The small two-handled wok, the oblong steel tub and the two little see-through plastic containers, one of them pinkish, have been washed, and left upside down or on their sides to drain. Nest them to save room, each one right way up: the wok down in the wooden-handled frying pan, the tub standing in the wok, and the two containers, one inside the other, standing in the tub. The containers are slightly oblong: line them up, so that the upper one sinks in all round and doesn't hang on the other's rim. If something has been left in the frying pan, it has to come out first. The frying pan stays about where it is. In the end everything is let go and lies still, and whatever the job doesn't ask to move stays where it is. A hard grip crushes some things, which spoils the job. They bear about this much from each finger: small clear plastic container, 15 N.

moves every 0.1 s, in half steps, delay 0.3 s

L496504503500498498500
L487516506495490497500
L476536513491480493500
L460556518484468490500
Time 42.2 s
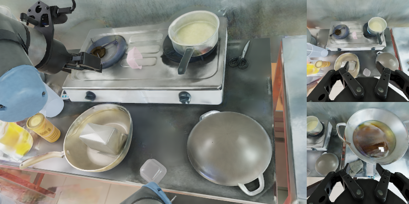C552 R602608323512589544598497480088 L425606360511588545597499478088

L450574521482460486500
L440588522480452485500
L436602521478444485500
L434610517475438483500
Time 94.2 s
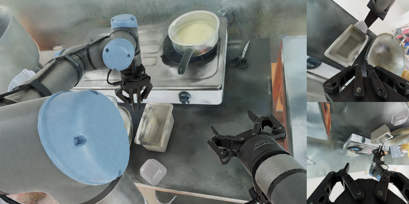C552 R508635327472544585405500469087 L436677373482594470407474474015

L577496445524562483500
L559498456518548487500
L536498471511532492500
L516498488506514497500
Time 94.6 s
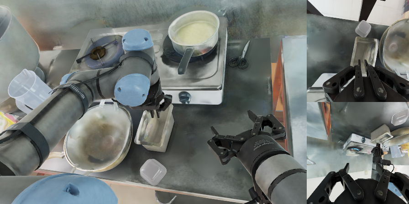C552 R508635327472544585405500469087 L453677362489599494402491516015

L506498497
hold
hold
hold
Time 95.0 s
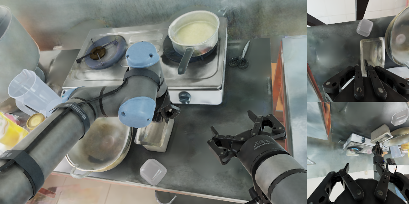C552 R508635327472544585405500469087 L460677357494600502406493533015

L500500500500500500515
L500500500500500500515
L500500500500500500515
hold
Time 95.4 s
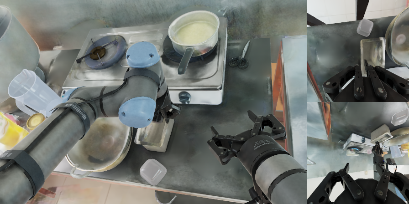C552 R508635327472544585405500469087 L460677357494600502406493533015

hold
hold
hold
hold
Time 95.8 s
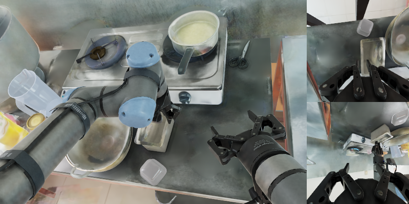C552 R508635327472544585405500469087 L460677357494600502406493533030

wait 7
L495530505
L486586512500496500500
L479608509
L486570502
L496520499
hold
hold
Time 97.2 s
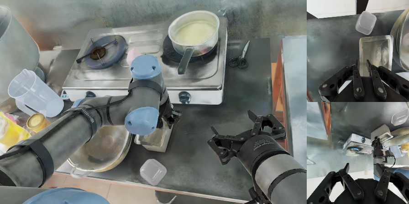C552 R508635327472544585405500469087 L457689359493600502405493532030

hold
L500502500500500500470
L500502500500500500470
L500500500500500500471
L500500498500500500487
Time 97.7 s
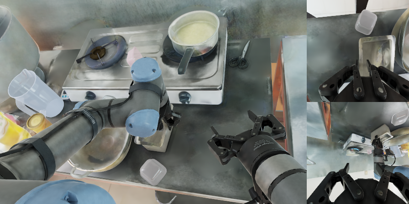C552 R508635327472544585405500469087 L457691358493600502405493532030

L500500498500500500495
L500500500500500500495
L500500500500500500495
hold
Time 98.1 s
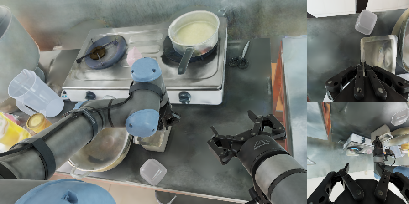C552 R508635327472544585405500469087 L457691358493600502405493532005

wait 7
L498488500
L492454499502498500495
L484408498506496497495
L474368489508496497495
L470348474507496495495
L470344458507496495495
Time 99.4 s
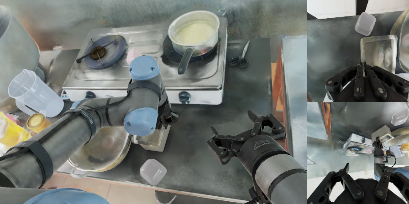C552 R508635327472544585405500469087 L456686358494600502405493531006

L475358447507496495495
L481386446506496497495
L489426461
L494466483
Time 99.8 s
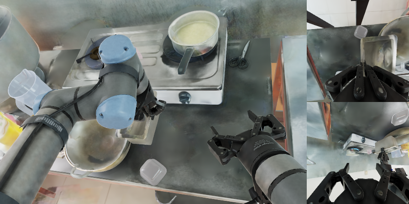C552 R508635327472544585405500469087 L451660352496600506404495528006

L498490498
hold
hold
hold
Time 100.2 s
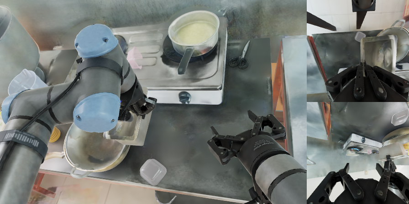C552 R508635327472544585405500469087 L449648346497600508404495527006

L482510513
L430540538500498502495
L363582559497496506495
L308610559495496507495
L289618535493496507495
L309604506493496505495
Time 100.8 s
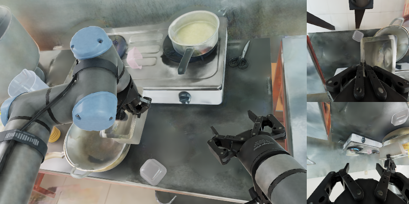C552 R508635327472544585405500469087 L445650349497600508404495526006

L372572491495496505495
L442534492
L487510496
L500502498
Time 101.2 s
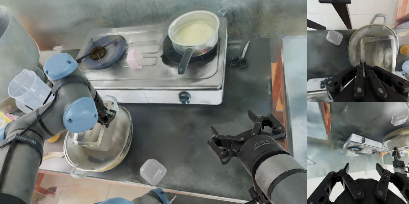C552 R508635327472544585405500469087 L406671356492600504403491524006

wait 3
L498522498498500500495
L495562497494498503495
L497578494493498505495
L499552496494498503495
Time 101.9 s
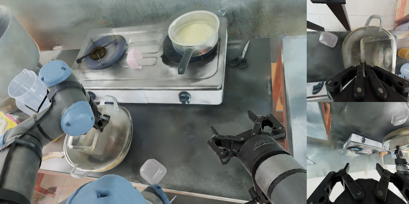C552 R508635327472544585405500469087 L402674355491600504403491523006

L502514500
hold
hold
hold
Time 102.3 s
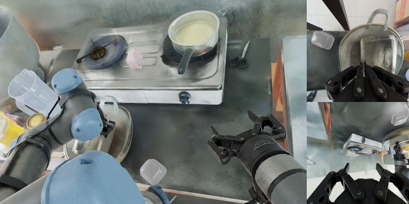C552 R508635327472544585405500469087 L402684355489599500403490523006

hold
L500500500500500500517
L500500500500500500517
L500500500500500500517
L500500500500500500506
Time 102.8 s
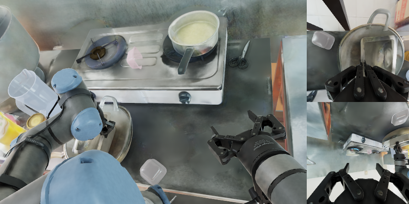C552 R508635327472544585405500469087 L402684355490599500403490522006

hold
hold
hold
hold
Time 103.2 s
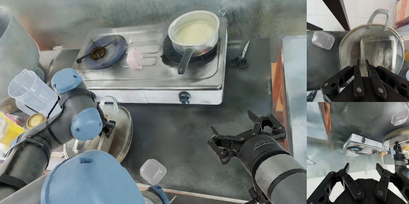C552 R508635327472544585405500469087 L402684355490599500403490522023

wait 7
L502472502
L508420501
L510396501
L508432499
L502480500
hold
hold
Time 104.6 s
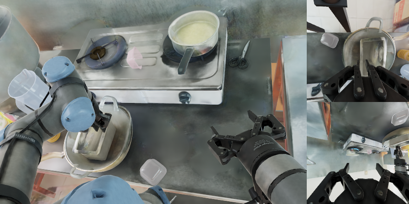C552 R508635327472544585405500469087 L403673355490599500403490522023

hold
L499496506500504500500
L500486528500514500500
L504470560498528498500
L511458593497544496500
L517452621495556497500
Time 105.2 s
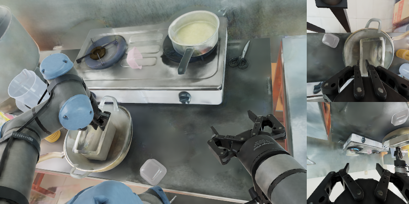C552 R508635327472544585405500469087 L403670355490599500403490523023

L526452642495566495500
L538454656495572495500
L553460666495576495500
L566470671495578495500
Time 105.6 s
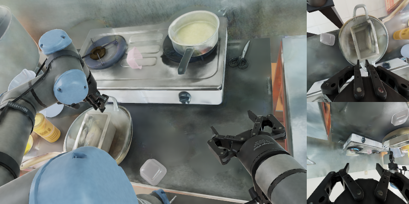C552 R508635327472544585405500469087 L405662373491600501414492551023

L577482667495578495500
L584494656497576494500
L590502641497572494500
L587510619497564494500
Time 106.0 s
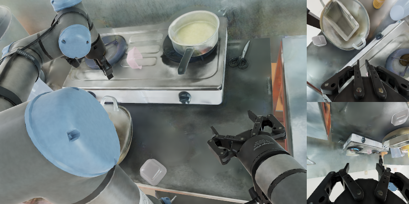C552 R508635327472544585405500469087 L413656400495600501442496582023

L578514596497552496500
L562514570498540498500
L540510543498524498500
L519504518500512498500
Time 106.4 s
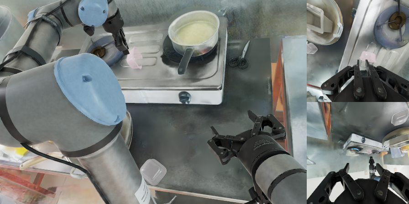C552 R508635327472544585405500469087 L430656429499600501489499599023

L505502503
hold
hold
hold
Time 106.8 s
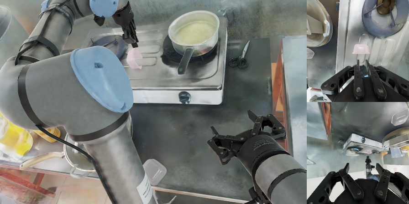C552 R508635327472544585405500469087 L437657436500600500504500600023

L500510498500500500515
L500522498500502500515
L502532498500502500514
L502530500
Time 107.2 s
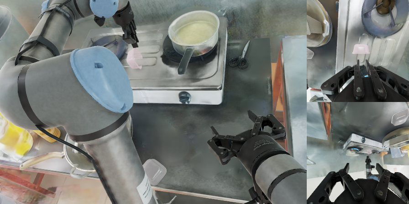C552 R508635327472544585405500469087 L437657437500600500504500600023

L498532500
L494530501
L492530499
L492526499
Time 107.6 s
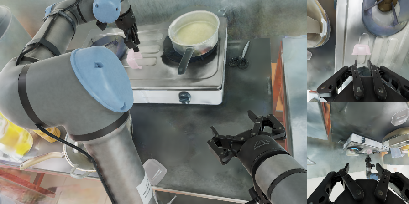C552 R508635327472544585405500469087 L437661436500600500505500600037

L494518499
L490512501
L486508502
L482508500
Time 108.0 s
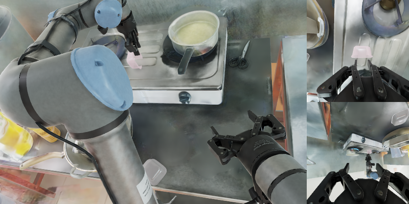C552 R508635327472544585405500469087 L436666436500600500505500600037

L486508500
L488506500
L488504502
L488504500
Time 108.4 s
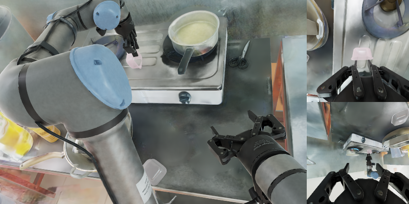C552 R508635327472544585405500469087 L434668436500600500505500600037

L488502500
L490502499
L490502501
L494502501
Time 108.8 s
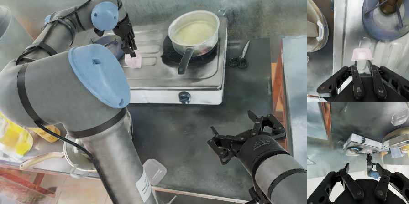C552 R508635327472544585405500469087 L432668436500600500505500600037

L494502501
L494502501
L492502501
L494502501
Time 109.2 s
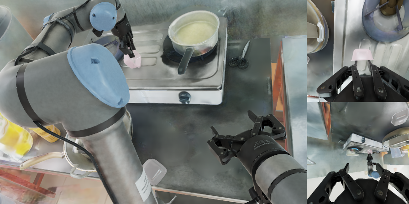C552 R508635327472544585405500469087 L430668437500600500505500600037

L494502501
L494502501
L494502501
L494502501
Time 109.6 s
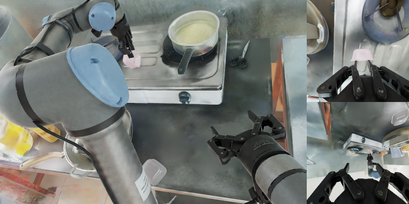C552 R508635327472544585405500469087 L429668437500600500505500600037

L494502501
L494502501
L494502501
L494502501
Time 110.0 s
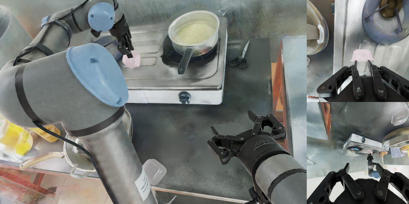C552 R508635327472544585405500469087 L428668437500600500505500600037

L494502501
hold
hold
hold
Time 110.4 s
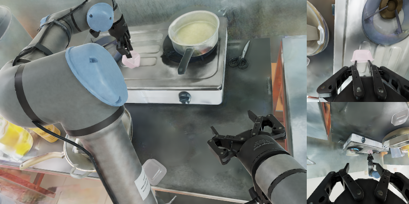C552 R508635327472544585405500469087 L427668437500600500505500600037

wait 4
L492500501
L484500500
L480500501
L482500500
L486500500
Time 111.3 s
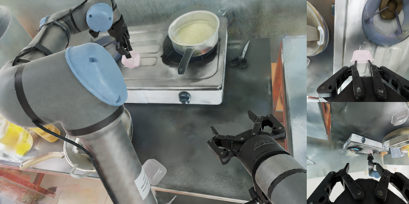C552 R508635327472544585405500469087 L426668437500600500505500600037

L486500500
L488500500
L488500500
L490500501
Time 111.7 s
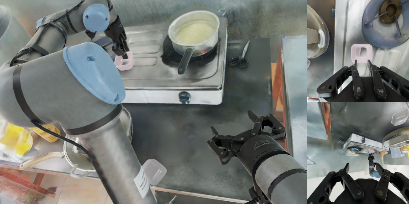C552 R508635327472544585405500469087 L423668437500600500505500600037

L490500501
L492500501
L492500499
L494500499
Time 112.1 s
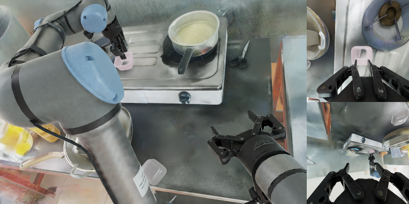C552 R508635327472544585405500469087 L421668437500600500505500600037

L494500499
L496500501
L494500501
L494500501
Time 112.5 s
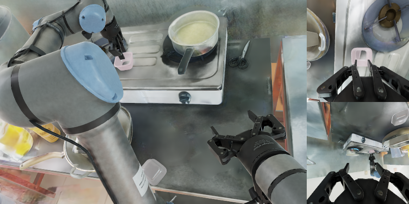C552 R508635327472544585405500469087 L419668437500600500505500600037

L494500499
L496500499
L496500499
L496500501
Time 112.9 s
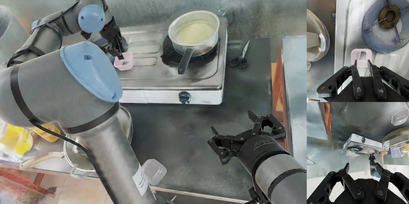C552 R508635327472544585405500469087 L418668437500600500505500600037

L494500501
L494500501
L496500499
hold
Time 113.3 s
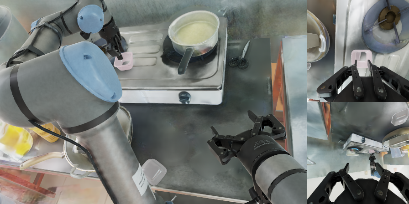C552 R508635327472544585405500469087 L417668437500600500505500600037

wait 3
L500520500
L504558499
L504574499
L504550497
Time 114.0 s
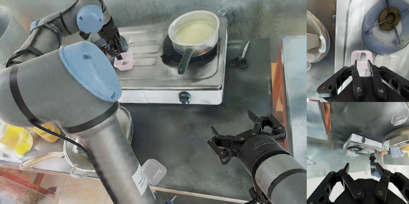C552 R508635327472544585405500469087 L417669437500600500505500600037

L502516500
hold
hold
hold
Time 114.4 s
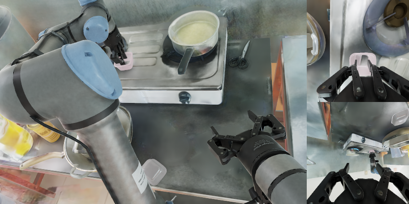C552 R508635327472544585405500469087 L417678437500600500505500600037

L502502500
L500504500
L500506500
L500508500
L500506500
L500506500
L500506500
L500506500
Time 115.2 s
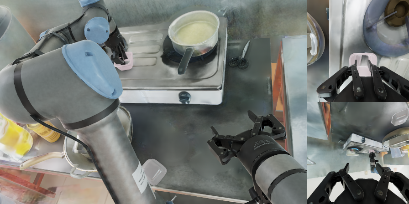C552 R508635327472544585405500469087 L417679437500600500505500600037

L500506500
L500506500
L500506498
L500506498
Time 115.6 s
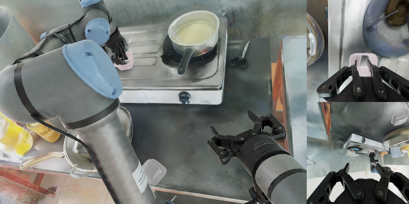C552 R508635327472544585405500469087 L417680437500600500505500600037

L500504498
hold
hold
hold
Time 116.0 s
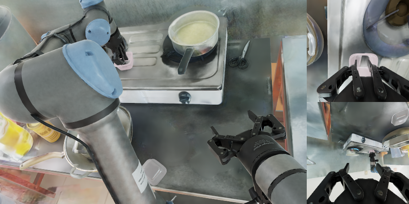C552 R508635327472544585405500469087 L417680437500600500505500600037

L500504498
L500504498
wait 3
L500480500
L500436500
L500414500
L500436502
L500478502
L500494502
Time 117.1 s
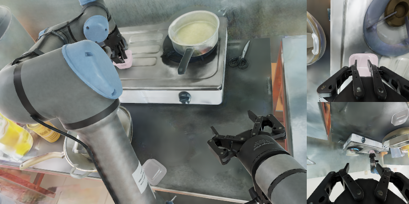C552 R508635327472544585405500469087 L417678437500600499505501600037

L500494502
L498494502
L498494502
L498494502
L500496502
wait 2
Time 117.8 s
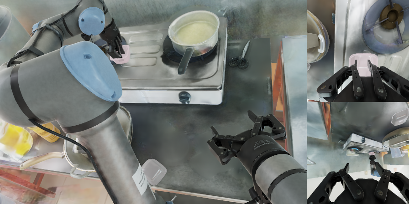C552 R508635327472544585405500469087 L417670437500600500505500600037

hold
L517480494500506500500
L565430475503520495500
L631360440507542491500
L691298391510564486500
L636358415507546491500
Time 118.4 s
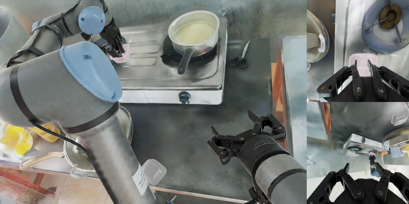C552 R508635327472544585405500469087 L418669437500600500506500600037

L649340379509554489500
L674310323510566486500
L652332342511558488500
L634344316511558488500
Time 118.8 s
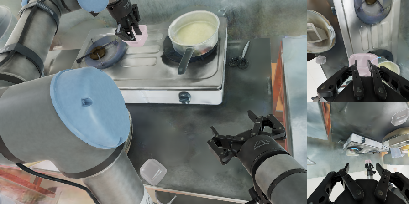C552 R508635327472544585405500469087 L446638421508600504538493592037

L628342270512568486500
L611362295511560488500
L578388304511552488500
L563404298509550489500
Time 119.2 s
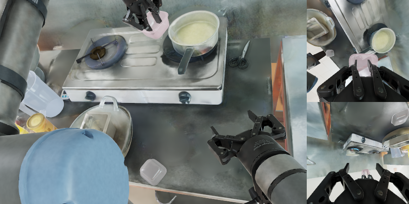C552 R508635327472544585405500469087 L474608389517598506569484571037

L552414323511544490500
L529446371507532493500
L515468417503520495500
L513476430501516496500
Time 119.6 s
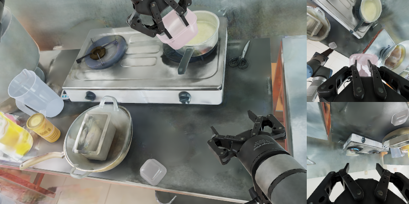C552 R508635327472544585405500469087 L489586354526596505586474543037

L504496485
hold
hold
hold
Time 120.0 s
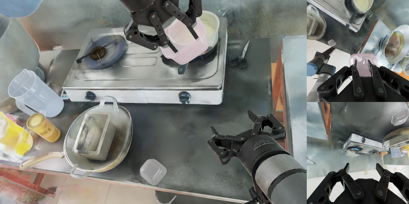C552 R508635327472544585405500469087 L493578335531595504591470528037

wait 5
R494500499498498498500
R479502497495496493500
R457506494488492484500
R432514491482490474500
R412524488475486467500
R395538488471484464500
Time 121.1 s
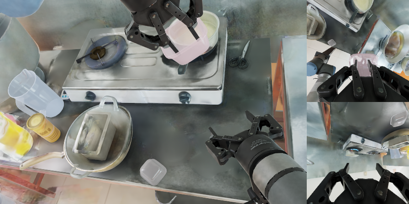C552 R505635326472546584406502467087 L493579335531595504591470528037

R383552488462480461500
R376568491458480459500
R370584494454480460500
R370598496451480464500
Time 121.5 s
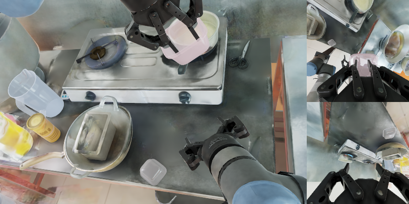C552 R492639324475562575410513459087 L493579335531595504591470528037

R377610499449480469500
R385616502448482473500
R398620504450486477500
R410614506451488482500
